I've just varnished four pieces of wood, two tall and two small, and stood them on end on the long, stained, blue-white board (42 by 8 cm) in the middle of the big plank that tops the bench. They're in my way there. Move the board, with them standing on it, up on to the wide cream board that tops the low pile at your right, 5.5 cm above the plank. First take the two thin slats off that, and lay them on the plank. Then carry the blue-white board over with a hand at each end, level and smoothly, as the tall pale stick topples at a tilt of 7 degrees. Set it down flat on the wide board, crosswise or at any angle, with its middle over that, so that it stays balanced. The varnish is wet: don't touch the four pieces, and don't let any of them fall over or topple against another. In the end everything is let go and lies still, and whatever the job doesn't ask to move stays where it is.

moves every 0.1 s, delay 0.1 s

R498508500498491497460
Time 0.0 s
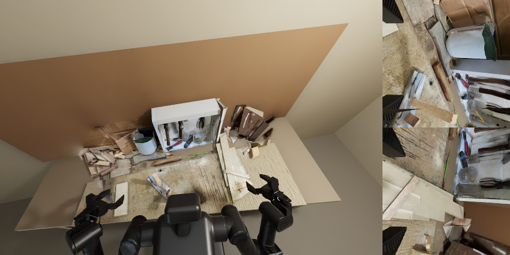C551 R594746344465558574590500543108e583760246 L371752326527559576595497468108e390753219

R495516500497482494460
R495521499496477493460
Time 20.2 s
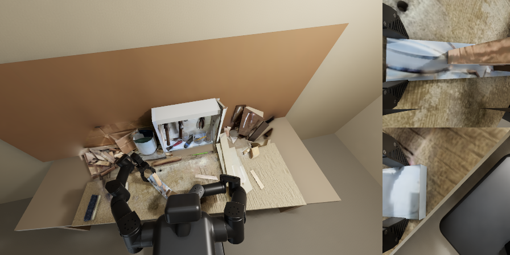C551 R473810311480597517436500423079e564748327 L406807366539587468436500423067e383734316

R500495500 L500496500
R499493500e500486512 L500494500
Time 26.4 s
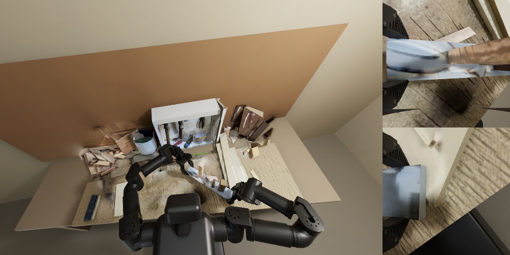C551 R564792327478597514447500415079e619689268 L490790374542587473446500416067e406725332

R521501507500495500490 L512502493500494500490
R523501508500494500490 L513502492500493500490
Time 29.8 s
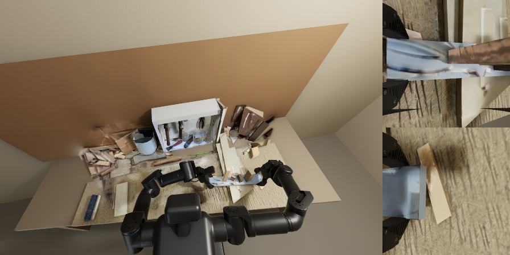C551 R622796357476597498505500400079e618699285 L535795353551586502505500400067e428742327

R497501502 L498503502
R497501501 L498503502
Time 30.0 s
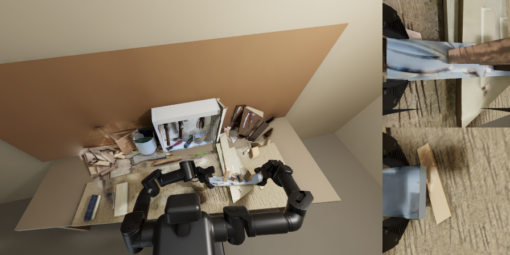C551 R622796357476597498505500400079e618699285 L535795353551586502505500400067e428742328

R498501501 L498503502
R498501501 L499503502
R498501501 L499503501
R498501501 L499502501
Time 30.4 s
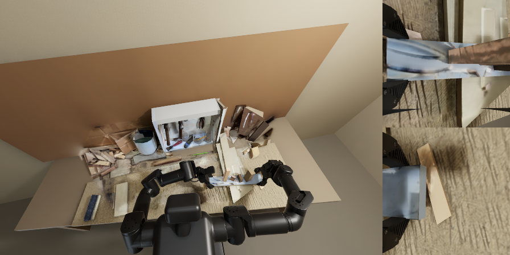C551 R622796357476597498505500400079e618699285 L535795353551586502505500400067e428742328

R498501501 L499501501
R498501501
R498501501
R498501501
R498501501
R498501501500500500530 L499500501500500499540
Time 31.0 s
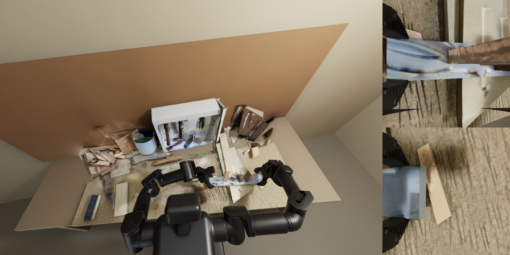C551 R622796357475597499505500400079e618699285 L535795353551586502505500400067e428742328

R498501501500500500530 L499500501500500499540
R498500501500499500528 L499500500500500500538
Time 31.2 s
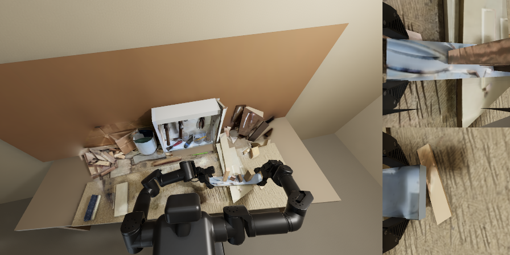C551 R621796358475597499505500400086e618699285 L534796354551586503505500400077e427742328

R502499499500500499516 L501499498500500500521
R507491499500500499505 L495494498500500500507e492490506
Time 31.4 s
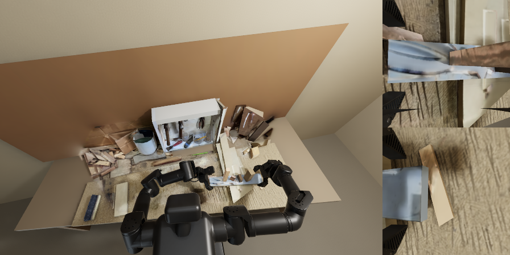C551 R620796358475597499505500400106e618699285 L534796354551586503505500400104e427742328

R513482499 L490489499e486487507
R520471501 L482482504
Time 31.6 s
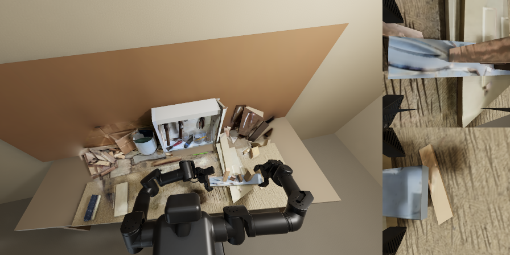C551 R622794358475597498506500400108e618698284 L533795353551586502505500400108e426740329

R524466501 L478479500
R522469502 L477476501
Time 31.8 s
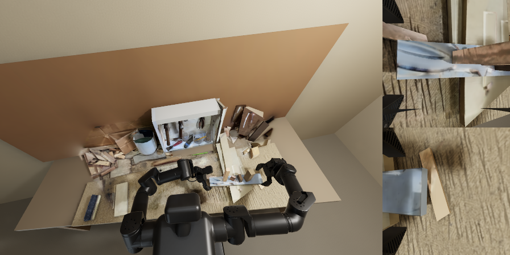C551 R625788358475597498506499400108e618698284 L529791353551586503505500400108e422738330

R518474502 L477476500e476483506
R510486501 L482479500e478481506
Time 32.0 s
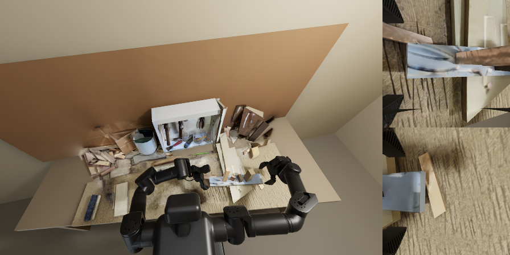C551 R629783358476597498506499400108e618697284 L525787353551586502505500400108e418736330

R504495502 L484483504
L492491500
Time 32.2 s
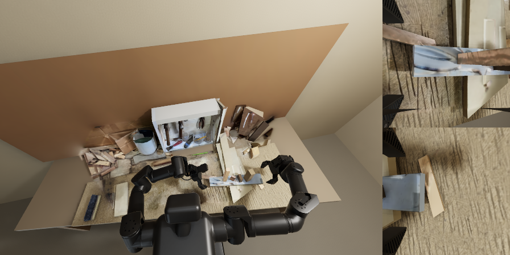C551 R631780358476597499505500400108e618697284 L521783353551586503506500400108e415733331

L497496500
hold
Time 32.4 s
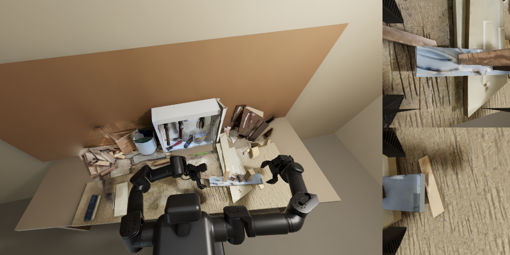C551 R631780358476597499505500400108e618697284 L520782353551586503506501400108e413732331

hold
hold
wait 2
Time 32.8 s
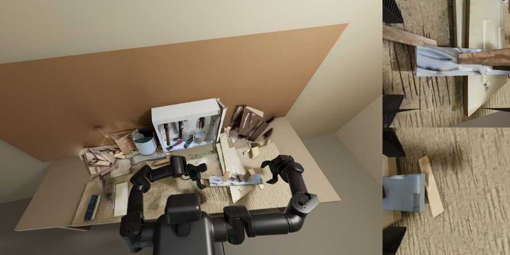C551 R631780358476597499505500400108e618697284 L520782353551586503506500400108e413732331

hold
hold
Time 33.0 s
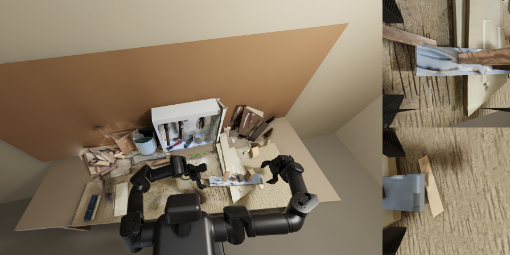C551 R631780358476597499505500400108e618697284 L520782353551586503505500400108e413732331

hold
hold
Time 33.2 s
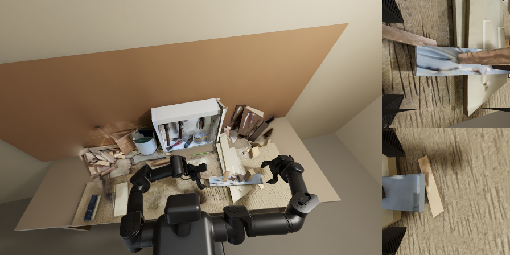C551 R631780358476597499505500400108e618697284 L520782353551586503505500400108e413732331

hold
hold
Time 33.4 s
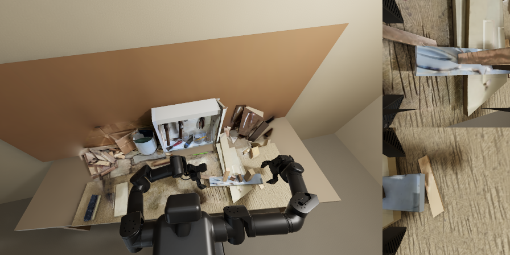C551 R631780358476597499505500400108e618697284 L520782353551586503505500400108e413732331

hold
hold
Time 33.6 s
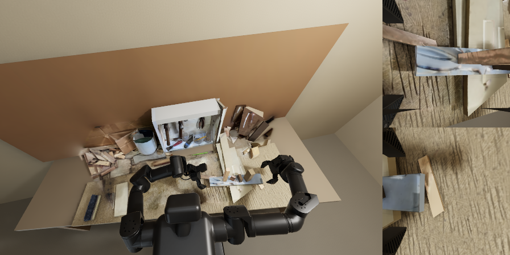C551 R631780358476597499505500400108e618697284 L520782353551586503505500400108e413732331

hold
hold
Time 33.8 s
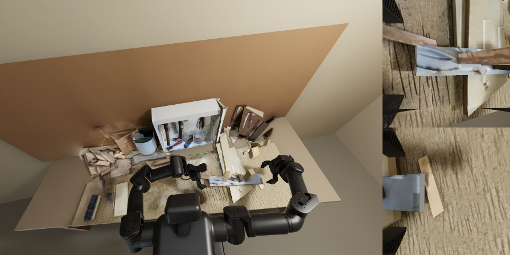C551 R631780358476597499505500400108e618697284 L520782353551586503505500400108e413732331

hold
hold
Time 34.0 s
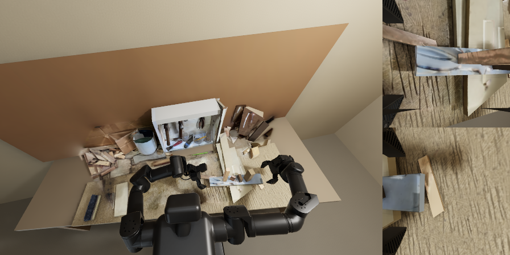C551 R631780358476597499505500400108e618697284 L520782353551586503505500400108e413732331

done
